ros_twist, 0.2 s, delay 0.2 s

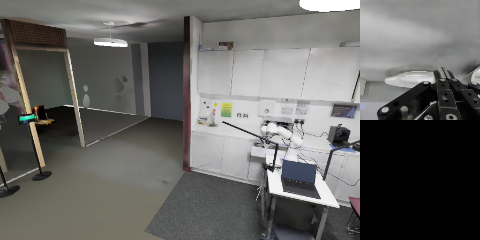R 387 289 -160, 76 -2 -65, 1 100 -1, 0. Camera -2589 581 1160, 88 36 -30, 37 -93 0

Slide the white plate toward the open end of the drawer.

twist: {linear: {x: 0.000, y: 0.000, z: 0.002}, angular: {x: 0.00, y: 0.00, z: 0.00}}
gripper: {position: 0.000}
